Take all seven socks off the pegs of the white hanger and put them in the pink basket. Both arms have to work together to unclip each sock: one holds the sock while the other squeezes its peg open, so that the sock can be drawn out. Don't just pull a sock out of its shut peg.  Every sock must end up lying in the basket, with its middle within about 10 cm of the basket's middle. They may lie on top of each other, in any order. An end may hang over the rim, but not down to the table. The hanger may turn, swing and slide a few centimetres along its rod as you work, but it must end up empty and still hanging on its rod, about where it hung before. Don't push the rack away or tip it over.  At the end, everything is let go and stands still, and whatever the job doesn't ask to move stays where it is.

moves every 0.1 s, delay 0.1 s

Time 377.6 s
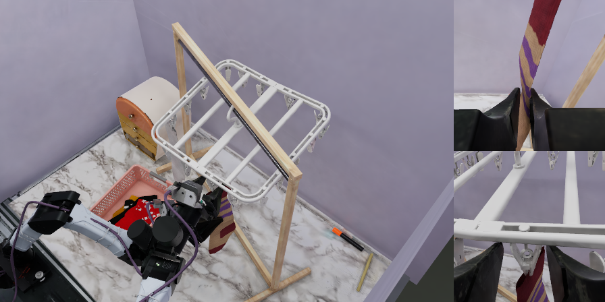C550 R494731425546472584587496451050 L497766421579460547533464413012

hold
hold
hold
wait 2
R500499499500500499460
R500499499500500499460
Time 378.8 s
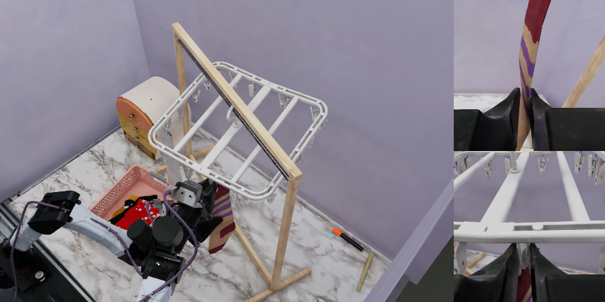C550 R495730425546471584587495450013 L497766421579460547533464413012

R499503500
R499504500
R499504500
R499504500
R499504501
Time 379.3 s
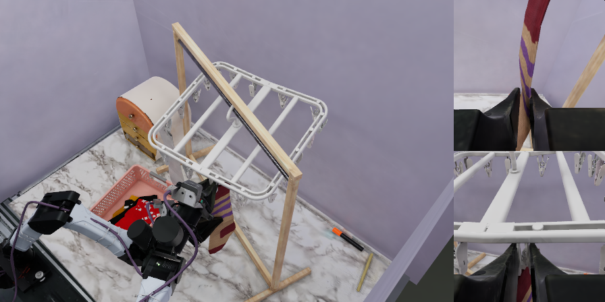C550 R495730425546471584587496450013 L497766421579460547533464413012

R499503500
R499503500
R499503500
R499503501
R499503501
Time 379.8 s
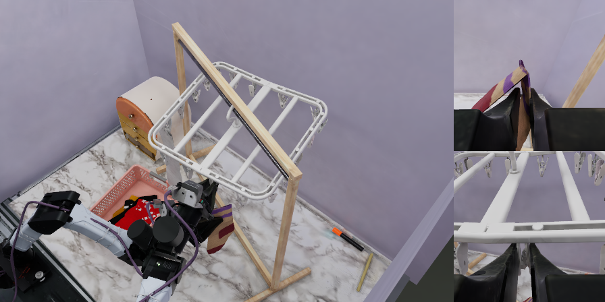C550 R495729425546471584587496451013 L497766421579460547533464413011

R499504501
R499504500
R500503500
R500502500
hold
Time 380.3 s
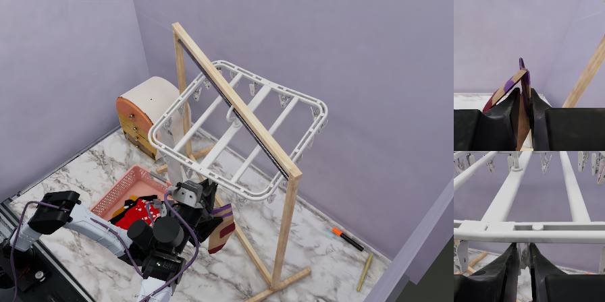C550 R494730425545471584587496452013 L497766421579460547533464413012

hold
hold
hold
hold
hold
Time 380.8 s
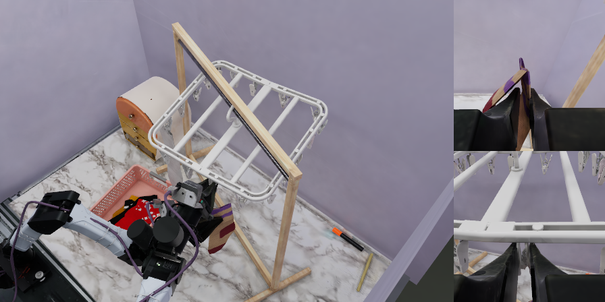C550 R494730425545471584587496452013 L497766421579460547533464413012

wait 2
L489511497498501503490
L478520494496502506490
L475522493495503506490
L469511495493505505490
L465503499492507504490
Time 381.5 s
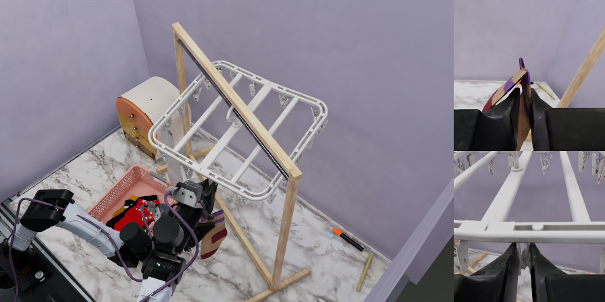C550 R494730425545471584587496452013 L489772419583468545534464413011

L459502502491508505490
L460497507491509504490
L463499510492510504490
L466506513493511506490
R500500500499500500538 L469512519494510507490
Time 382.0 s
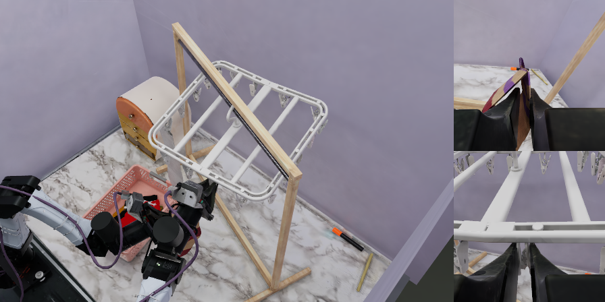C550 R495730425546471584587496451013 L470768422588476541528457414012

R500500500499500500538 L470515520495510508490
R500499500500500500530 L471514519495510508490
R499497501 L470514518495510509490
R498496501 L470514518494509509490
R498495501 L471515518494509509490
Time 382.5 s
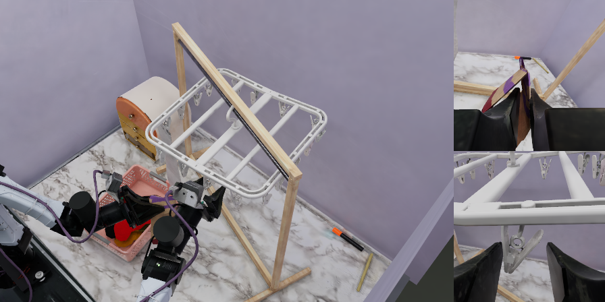C550 R495732425547473584587496450050 L454767433592483536525453415012

R499496501 L471520517492508512490
R500496500 L471525517490507515490
R500496500 L474528514489506517490
R492496487 L474536514486505519490
R485496475 L475546514483505521490
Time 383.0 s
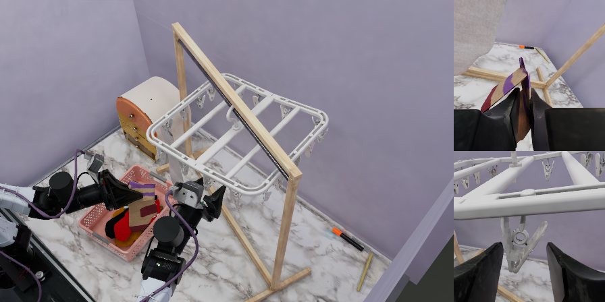C550 R495731425547473584587496450050 L440766442594494533525447419012

R485497473 L484546510485504519490
R481498469501498499500 L485550512483503519490
R481505470 L487551513481503518490
R485516479496498501500 L489545513483502516490
R484515480497498500500 L491544516482500513490
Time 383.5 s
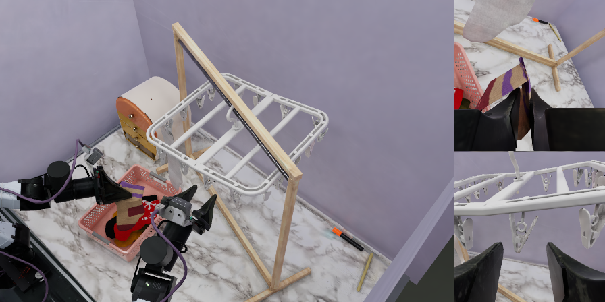C550 R489726412544466583588498452050 L432777449593515533535439428012

R485512480498497500500 L495544515482501511490
R484514481498497500500 L497544518483500510490
R483509478501496499500 L499549521482498510490
R482507478503495499500 L502551519481498510490
R483508480503495499500 L502548519482498509490
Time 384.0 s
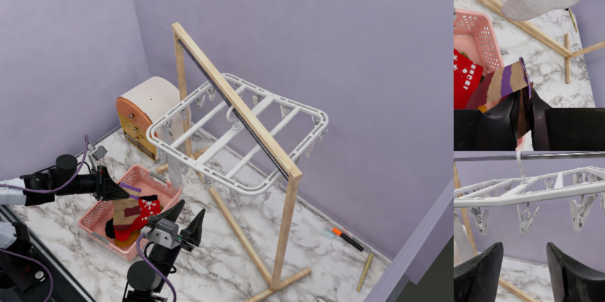C550 R482725400540460582590499456050 L427792457589534532546431444012

R488507490502496499500 L503547521482497507490
R492507499500497500500 L503546521483496506490
R496507505 L504545520484496505490
R497511510496498500500 L505533514488497503490
R498512510496498500500 L507525513490497501490
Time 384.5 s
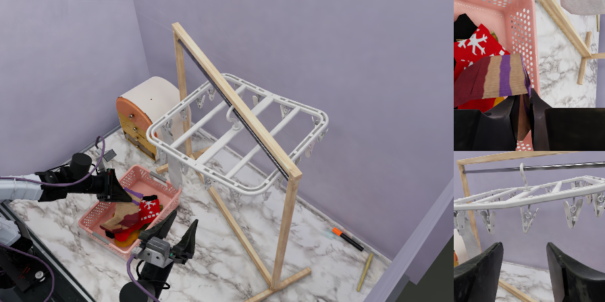C550 R479723394538454580590501457050 L426808464582548530557427461012

R498512510496498500500 L508519512492498500490
R498511509496498500500 L508521513493497500490
R497507506498498500500 L507521513493497501490
R497502503 L507517512495498500490
L506514511495498499490
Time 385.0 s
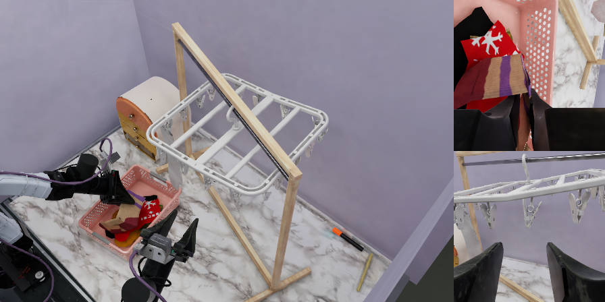C550 R479726396538457582591500458050 L427815467580553528560426469012

L506513511496498499490
L506513510496498499490
R500498499 L506513509496498500490
R501498499 L505514509496498500490
R501498499 L505511508497499500524
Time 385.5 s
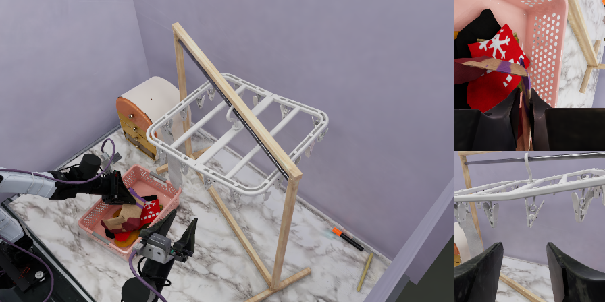C550 R478726397537458583591499459050 L427818469579555528561425474012

L505508507498499500524
R501499499 L504507506498500500522
R501499499 L504506506
R501499499 L504506506
L504506506
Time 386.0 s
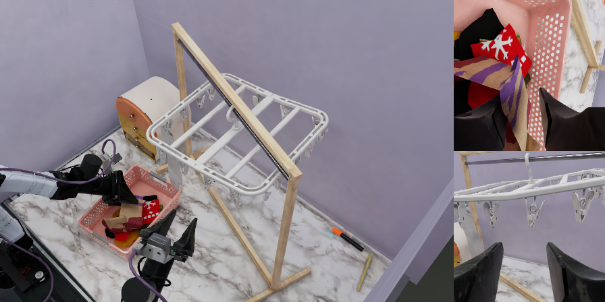C550 R478726397537457583591499459050 L427819469579555528561425475034

L504504506
L505499504
L505494504501500497500
L505493503502500497500
L504494503
